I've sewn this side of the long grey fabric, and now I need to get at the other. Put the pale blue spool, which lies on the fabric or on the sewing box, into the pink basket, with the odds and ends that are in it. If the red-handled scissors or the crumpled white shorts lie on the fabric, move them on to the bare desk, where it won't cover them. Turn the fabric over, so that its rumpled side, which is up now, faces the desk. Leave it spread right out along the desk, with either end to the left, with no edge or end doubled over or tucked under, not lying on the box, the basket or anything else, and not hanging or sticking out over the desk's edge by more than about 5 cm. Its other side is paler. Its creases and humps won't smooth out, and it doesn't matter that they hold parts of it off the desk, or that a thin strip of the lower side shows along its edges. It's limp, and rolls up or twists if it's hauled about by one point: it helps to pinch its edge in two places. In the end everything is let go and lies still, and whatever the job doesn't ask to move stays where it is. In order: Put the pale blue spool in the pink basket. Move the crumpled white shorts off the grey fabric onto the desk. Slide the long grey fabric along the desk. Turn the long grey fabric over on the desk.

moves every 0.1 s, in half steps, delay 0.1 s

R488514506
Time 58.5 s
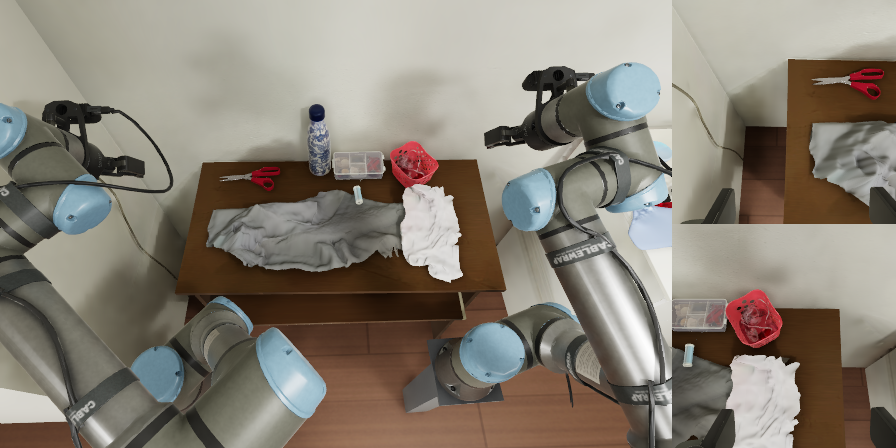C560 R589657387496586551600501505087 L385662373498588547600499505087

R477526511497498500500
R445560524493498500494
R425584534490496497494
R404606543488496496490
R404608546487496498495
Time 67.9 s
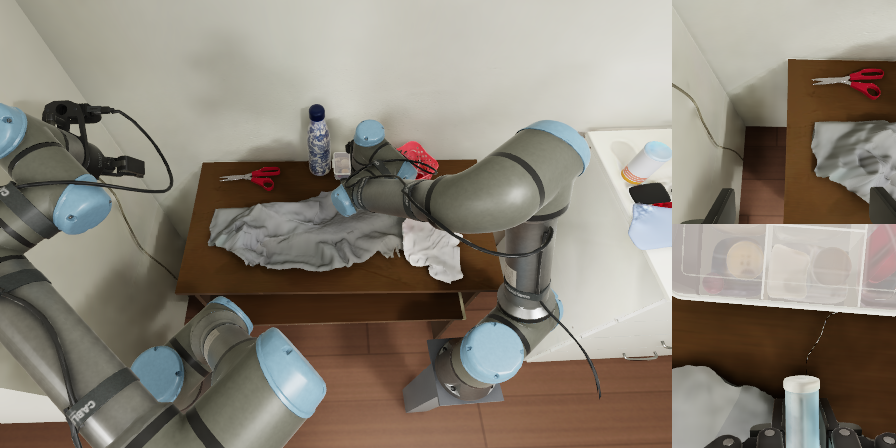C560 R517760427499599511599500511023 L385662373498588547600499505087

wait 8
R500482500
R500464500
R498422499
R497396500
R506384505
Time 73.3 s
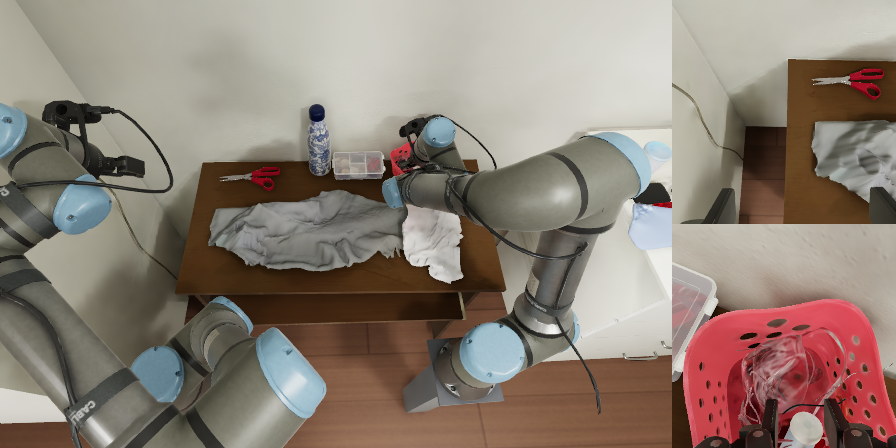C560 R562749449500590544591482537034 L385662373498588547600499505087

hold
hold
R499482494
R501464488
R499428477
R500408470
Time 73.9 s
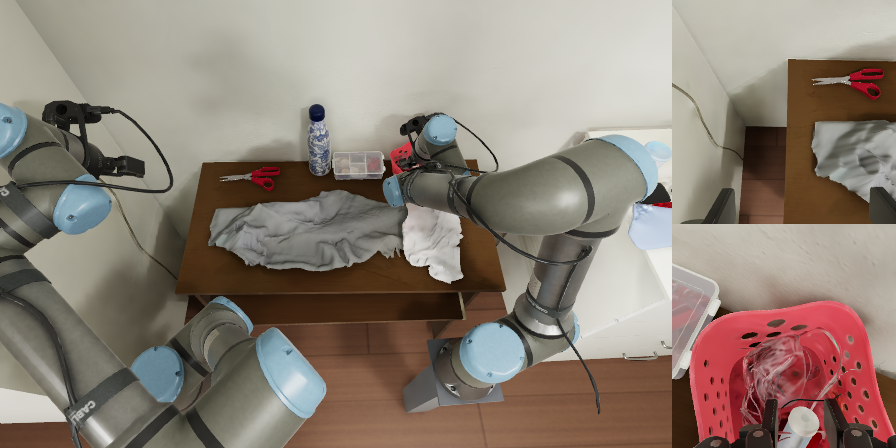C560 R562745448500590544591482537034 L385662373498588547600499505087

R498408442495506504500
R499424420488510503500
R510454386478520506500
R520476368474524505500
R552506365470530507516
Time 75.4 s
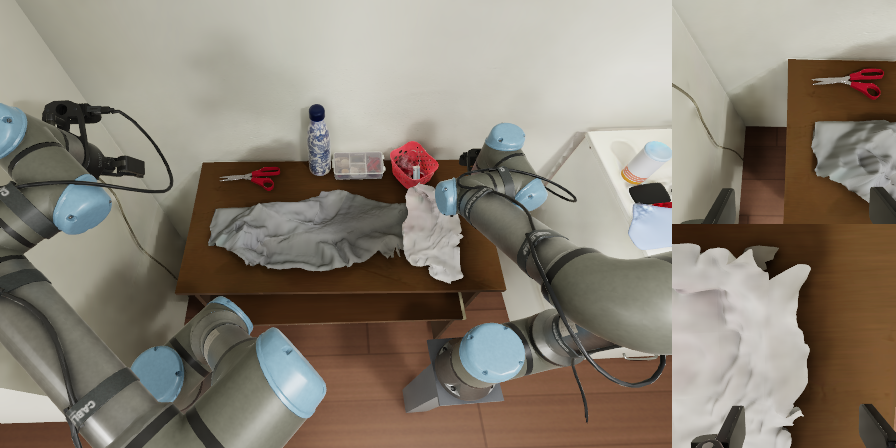C560 R591738393500600500600500501076 L385662373498588547600499505087

hold
hold
R502508501500500517492
R502518504500500537492
R504530505498500556483
R504532508499500562490
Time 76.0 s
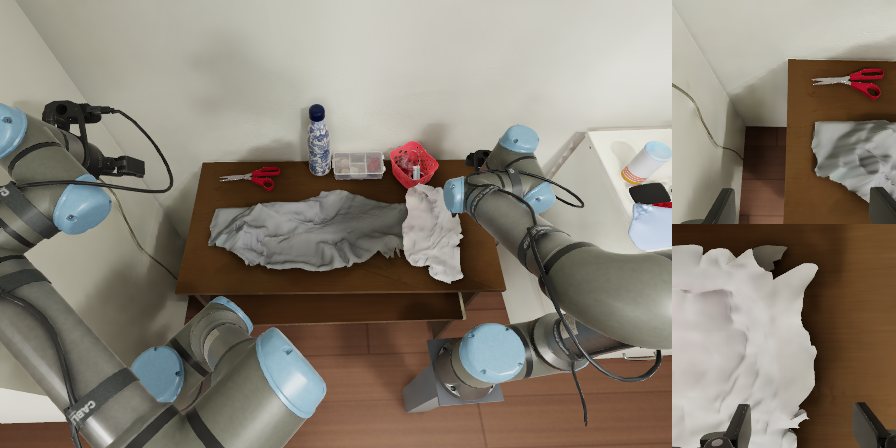C560 R591740393485599500599515501068 L385662373498588547600499505087

R506532509500500564481
R506530509500500564490
R502530507500500564481
R501530508499500566490
R495530506499500549488
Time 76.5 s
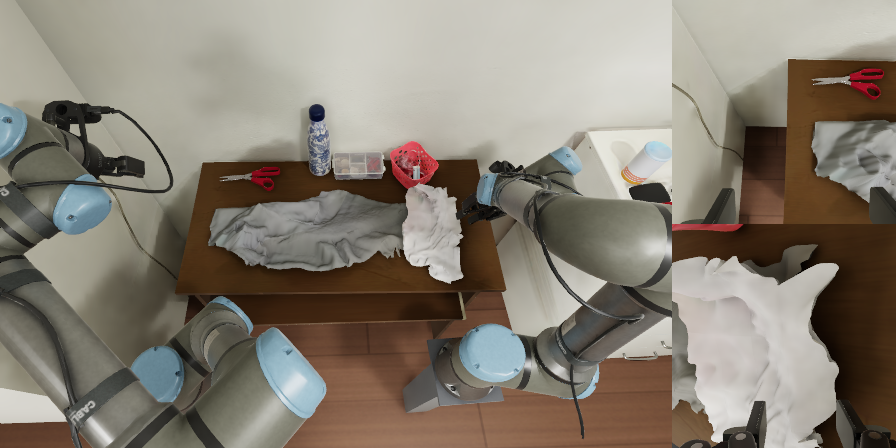C560 R591747394439579499579561501045 L385662373498588547600499505087

R491528506500500530500
R482526501500500510500
R478526499
R476524499
R478520499
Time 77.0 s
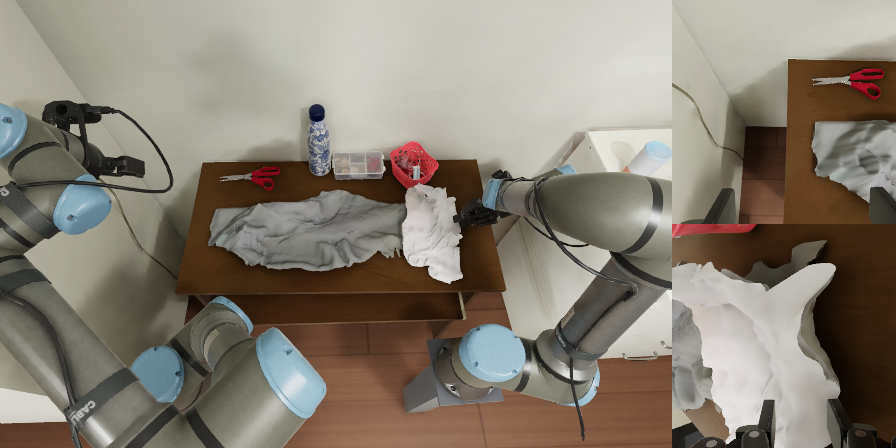C560 R588753395426567500567574500037 L385662373498588547600499505087

R487512501500500500462
R494506498500500500462
R498502499500500500462
R498502499499500502478
R500500500500500500490
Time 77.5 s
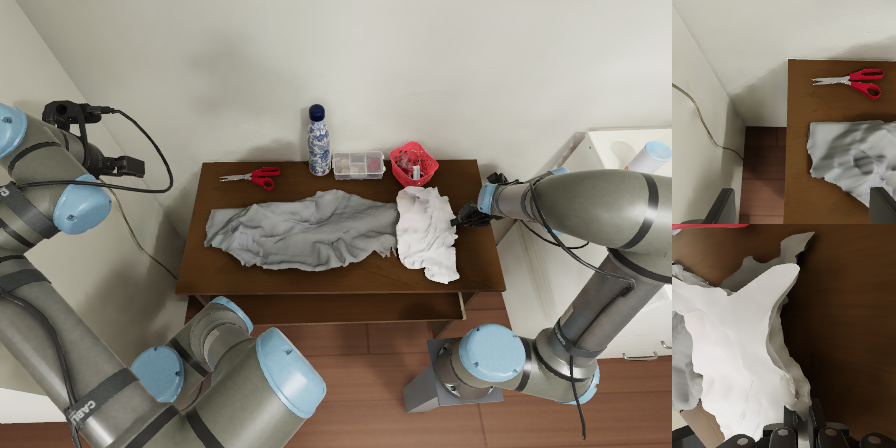C560 R586755395426567500567574500010 L385662373498588547600499505087

R500500500500500500490
R502500501500500500490
hold
hold
hold
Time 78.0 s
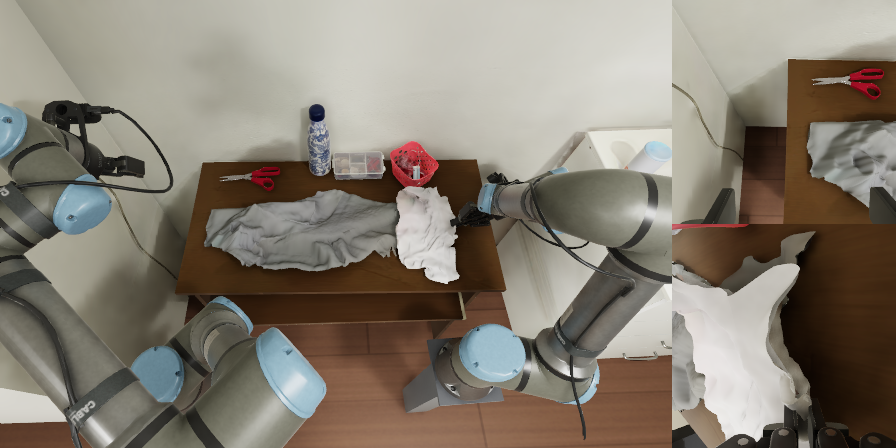C560 R586755395426567499567574500010 L385662373498588547600499505087

hold
hold
hold
hold
hold
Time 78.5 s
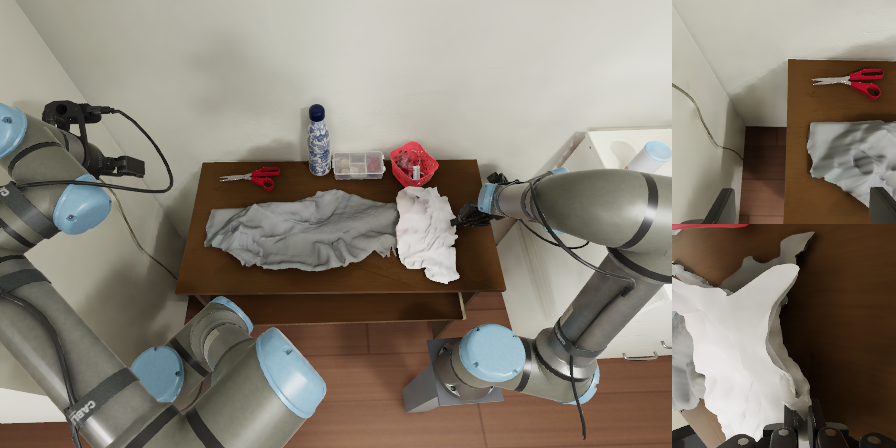C560 R586755395426567499567574500010 L385662373498588547600499505087

hold
R500484500500500497490
R503466500499500494490
R506436499500500490490
R510420500502500487490
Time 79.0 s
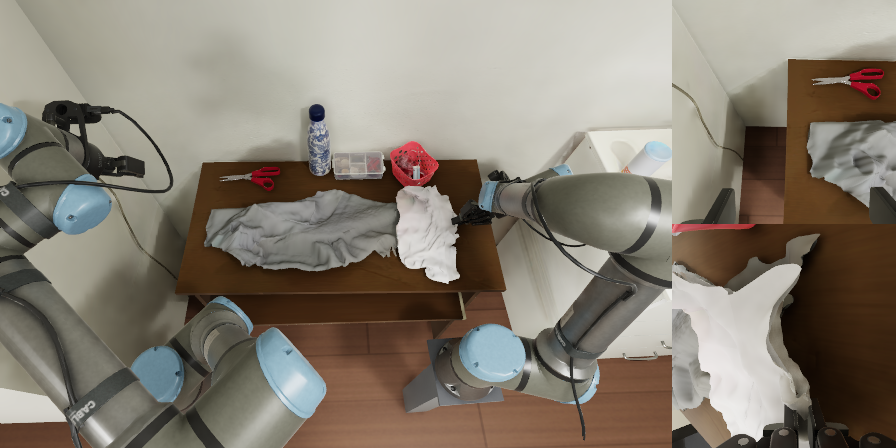C560 R587751395427568499568573500010 L385662373498588547600499505087

R524420498502500484490
R537434497502500484490
R561458495500500483490
R576472494500500480490
R592492493501500478490
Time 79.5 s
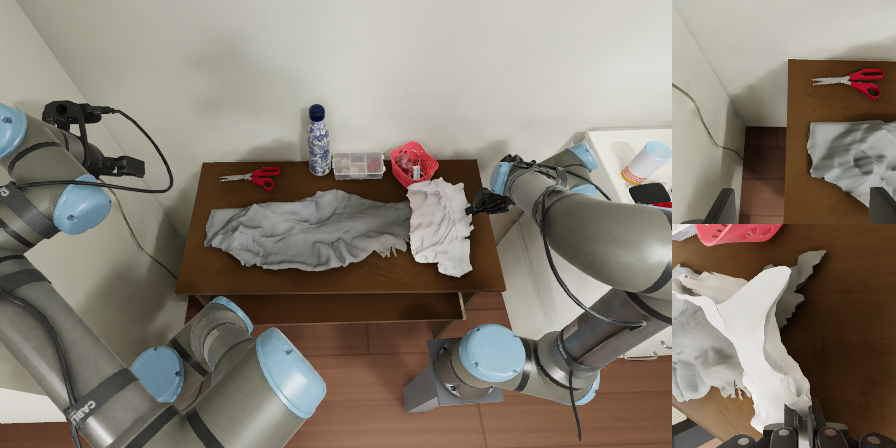C560 R595737394436577500577564500009 L385662373498588547600499505087

R596502494501500478490
R589522494500500483490
R576536494499500487490
R556554494500500493490
R547562497
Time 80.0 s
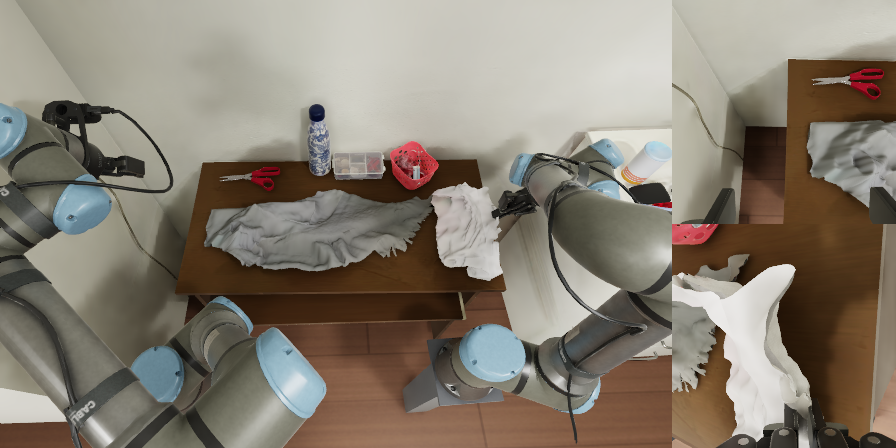C560 R614741393447585500585553500009 L385662373498588547600499505087

R532562497
R525558496498500499490
R515542496
R511534498
R504516498
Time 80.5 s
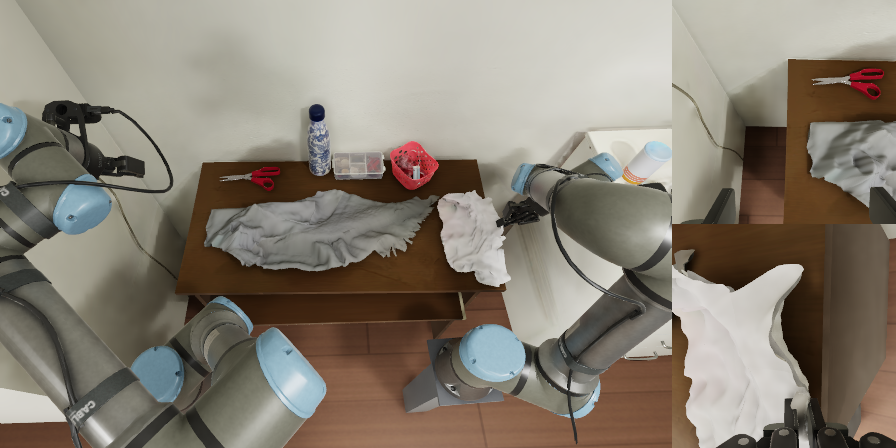C560 R621753393448585500585552500009 L385662373498588547600499505087

R501508498
hold
hold
hold
R498500499500500500526
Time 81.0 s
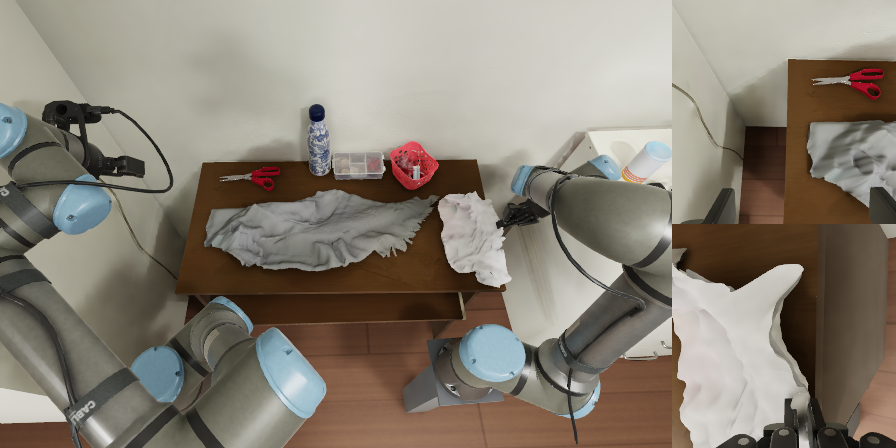C560 R621754393448585500585552500009 L385662373498588547600499505087

R500500500500500500526
R500500500500500500526
R500500500501500498517
hold
hold
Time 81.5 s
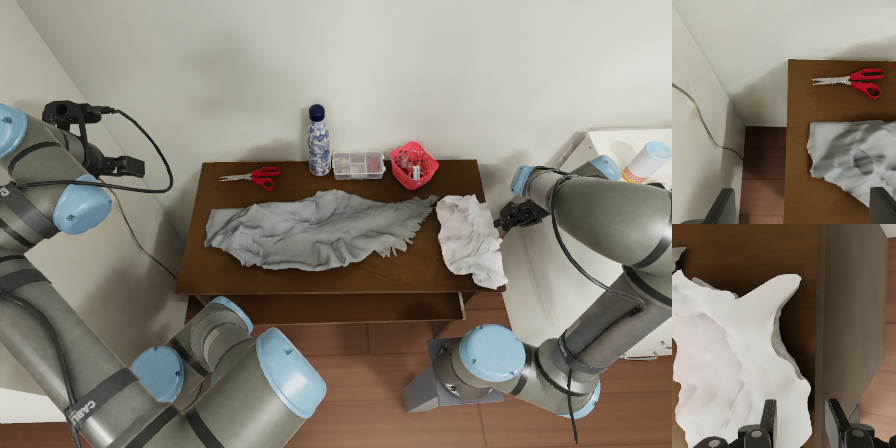C560 R621755393448586500586552500035 L385662373498588547600499505087

hold
hold
hold
hold
hold
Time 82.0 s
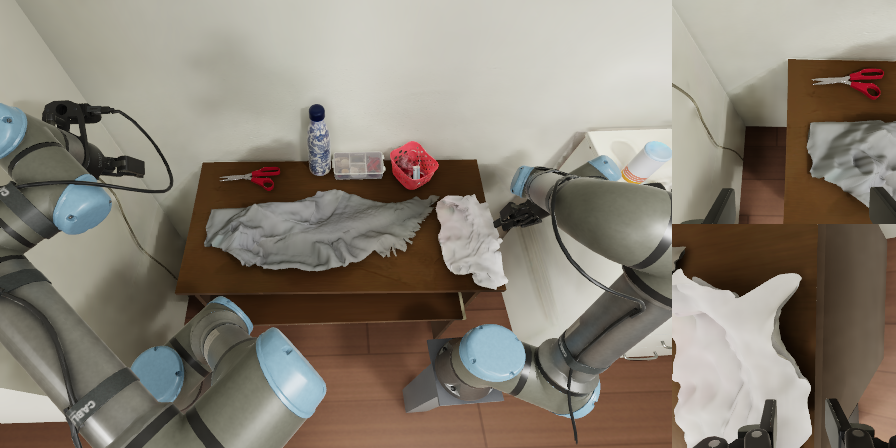C560 R621755393449586500586551500035 L385662373498588547600499505087

hold
hold
hold
hold
hold
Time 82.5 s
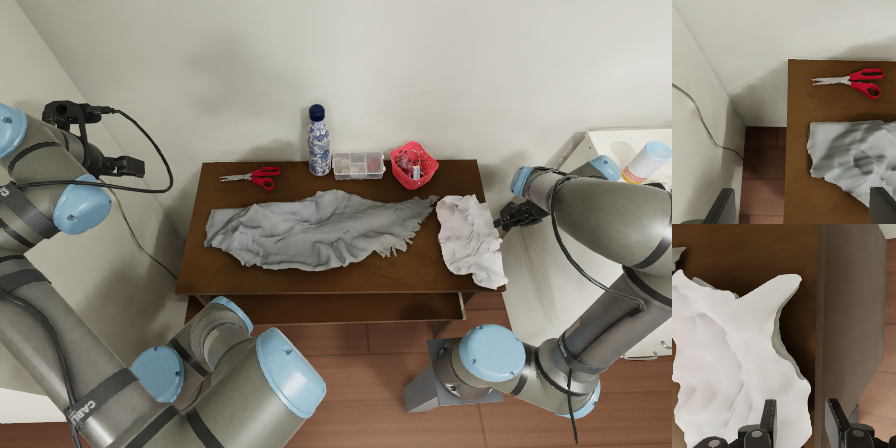C560 R621754393449586500586551500035 L385662373498588547600499505087

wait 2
R507484500500500497500
R514470501499500492500
R519442504502496484500
R515426506503492480500
R477410521507470480500
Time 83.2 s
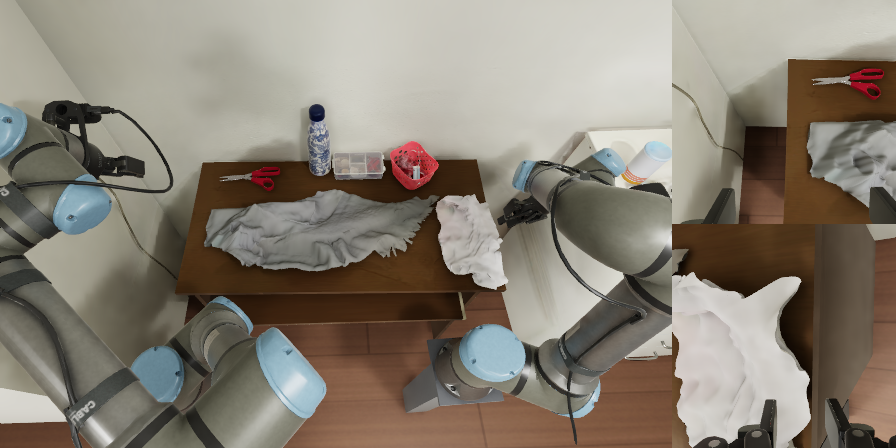C560 R623748393454589500589546501035 L385662373498588547600499505087

R440406531510452483500
R401430544515438486500
R390454545515440486500
R374484549514440488492
R372494550515440486492
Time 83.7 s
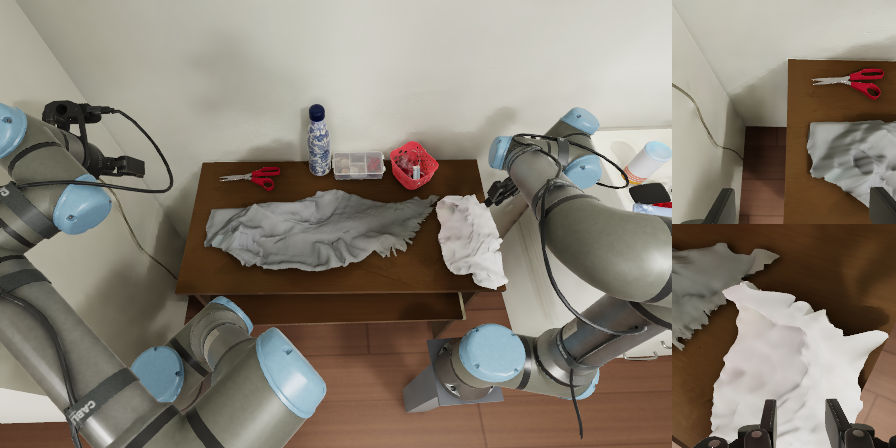C560 R607733401467594493586533539035 L385662373498588547600499505087

R368502552515438486487
R368502552515438486494
R368502552512438487490
R368504554512440487495
R368508552513440485491
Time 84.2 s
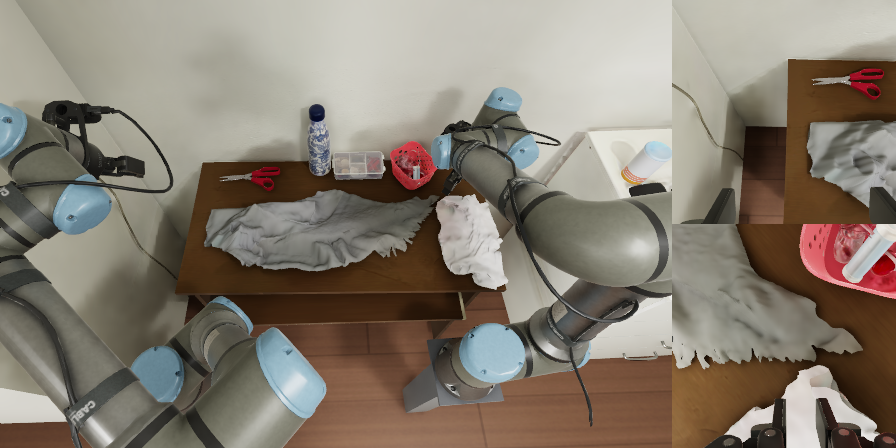C560 R576733412481598491560519578020 L385662373498588547600499505087

R369514550515440486495
R371526544514438488500
R374534544512440487500
R391536534511448488500
R407532528510456490500
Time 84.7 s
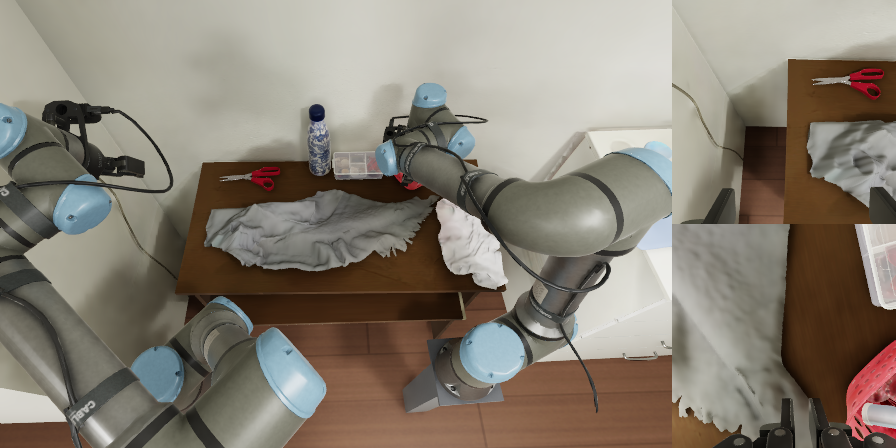C560 R547738422495600496518505598013 L385662373498588547600499505087

R440524518506470495500
R458516514504480495500
R484506508501492498500
R492502504
hold
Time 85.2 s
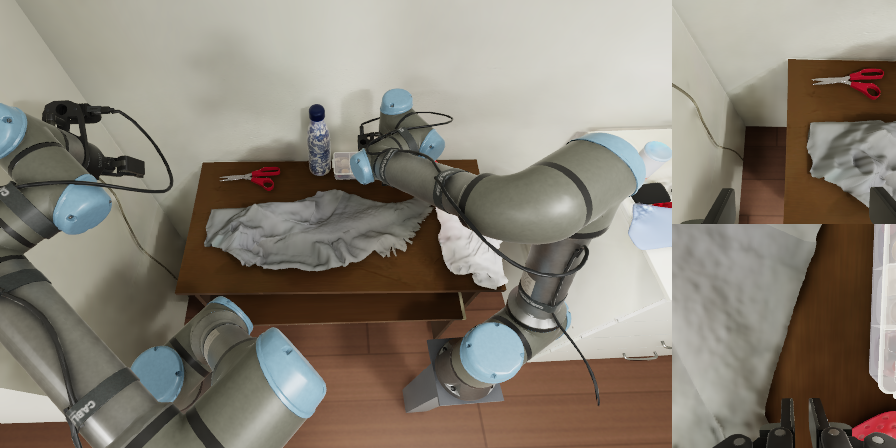C560 R536742426500600500499500600013 L385662373498588547600499505087

hold
hold
R502518501
R502534504
R501564506
R501578508
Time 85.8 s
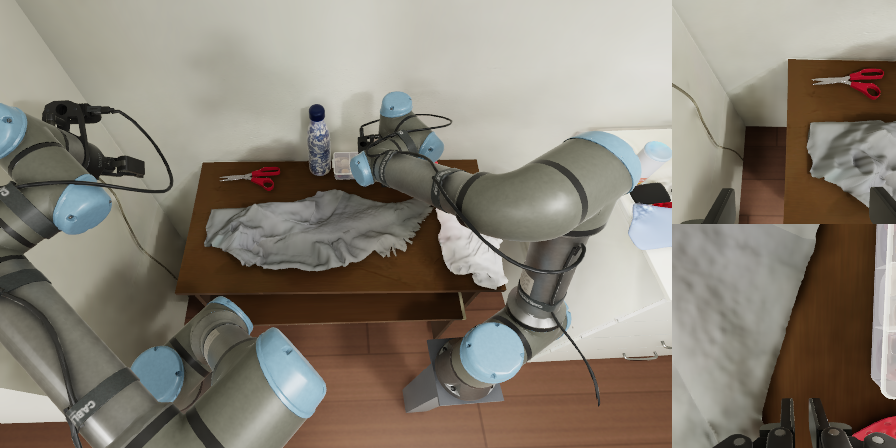C560 R535746426499600500499500600013 L385662373498588547600499505087

R501574506
R502556504
R498538496
R494530491
R482516474 L501516508497492498500
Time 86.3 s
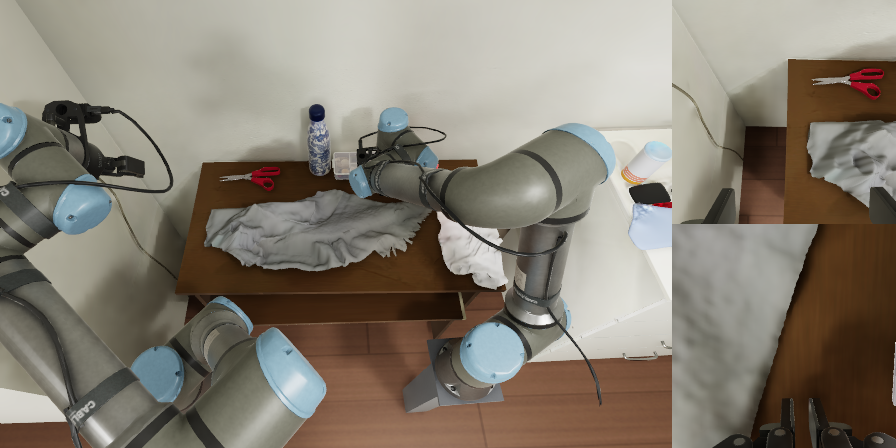C560 R535759427500600500499500600013 L385662373498588547600499505087

R470508463 L502532514495482496500
R463500456 L505570534490462490500
R464498458 L505594544488450486500
R464496458 L508616553485440484500
R465498457 L508618553485438484500
